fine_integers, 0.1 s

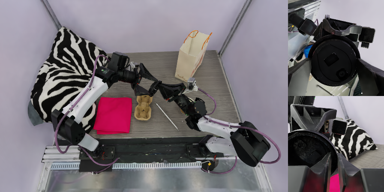R 255 -56 314, 62 63 47, 79 -48 -39, 10. L 241 -12 328, 2 -90 -44, 39 -40 83, 74. Camera -170 9 952, 50 2 -87, -1 -100 -3
25468,-5582,31449,-12244,-2044,-16765,1029,24120,-1247,32822,19892,4155,-2270,7367

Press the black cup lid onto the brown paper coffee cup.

25436,-5553,31463,-12234,-2069,-16753,31,23911,-1328,32899,19829,4028,-2101,6175
